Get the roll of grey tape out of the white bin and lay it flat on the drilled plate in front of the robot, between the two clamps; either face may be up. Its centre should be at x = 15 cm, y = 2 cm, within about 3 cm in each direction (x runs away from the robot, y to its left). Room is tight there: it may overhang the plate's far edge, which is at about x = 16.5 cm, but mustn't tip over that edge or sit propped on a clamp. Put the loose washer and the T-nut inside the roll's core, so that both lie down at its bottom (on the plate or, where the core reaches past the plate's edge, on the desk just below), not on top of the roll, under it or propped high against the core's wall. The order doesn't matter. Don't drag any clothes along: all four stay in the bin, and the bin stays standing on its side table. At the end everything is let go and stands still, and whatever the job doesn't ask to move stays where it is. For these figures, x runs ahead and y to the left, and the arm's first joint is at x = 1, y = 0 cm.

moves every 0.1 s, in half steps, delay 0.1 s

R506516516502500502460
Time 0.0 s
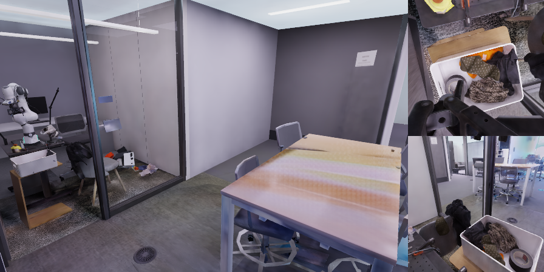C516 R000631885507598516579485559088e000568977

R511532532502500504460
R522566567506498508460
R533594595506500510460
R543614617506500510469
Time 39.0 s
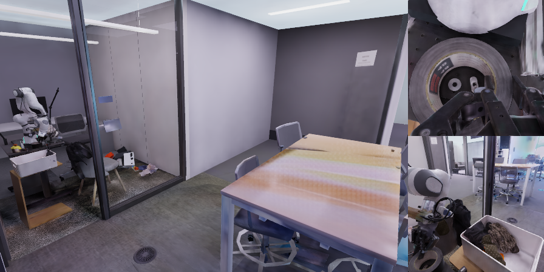C516 R000726952449582526544499590028e000564951

R496502500500500498518
R496500500500500498518
R496494500502500500510
R508470494
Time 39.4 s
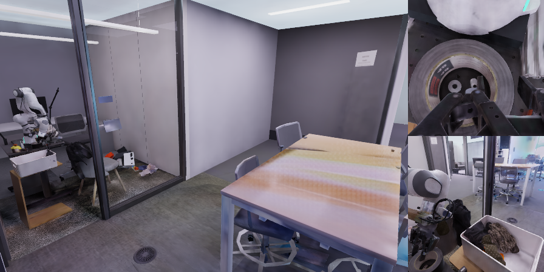C516 R000726952449582526544499590046e000564951

R518448490
R539418481502502500540
R557392472502500500540
R571384466500500498538
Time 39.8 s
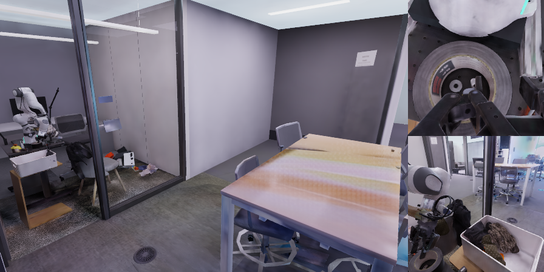C516 R000721951448582526544499590059e000563953

R575386462500500498529
R559408468500500500519
R543428473502500502509
R523452481
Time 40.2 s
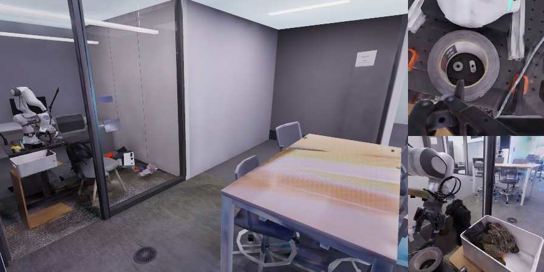C516 R000709947451583526544498590088e000562957

R510466486
R502474490
R500476490
R500478490
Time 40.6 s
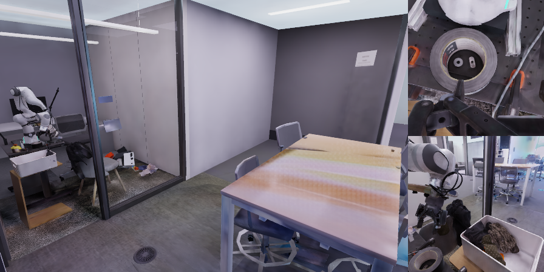C516 R000708946451583526544498590088e000562957

R500478490
R500480490
R500486492
R498492492
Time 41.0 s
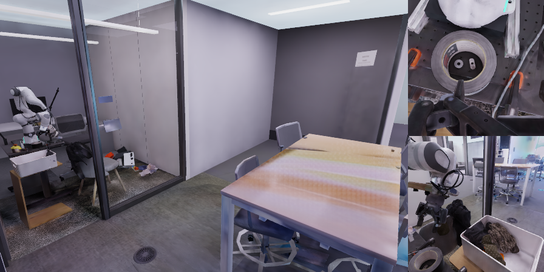C516 R000705946449582527545498589088e000562957

R496496496
R496500498
hold
hold
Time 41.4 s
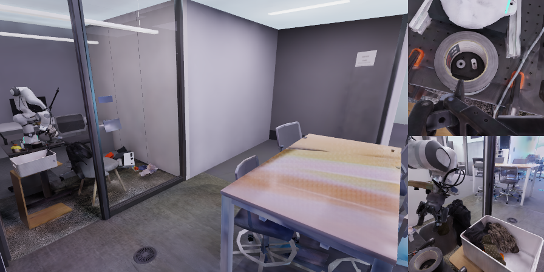C516 R000705945449582527544498590088e000562957

hold
hold
hold
hold
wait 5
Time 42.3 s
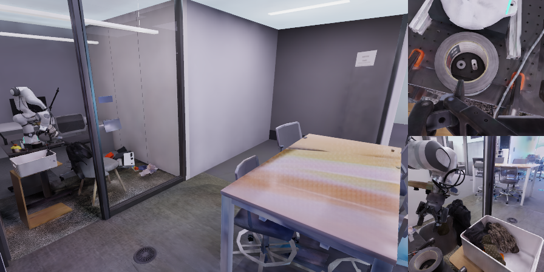C516 R000705945448581527544498590088e000562957

hold
hold
hold
hold
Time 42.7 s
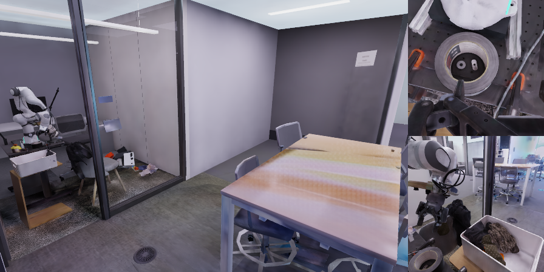C516 R000705945448581527544498590088e000562957

done
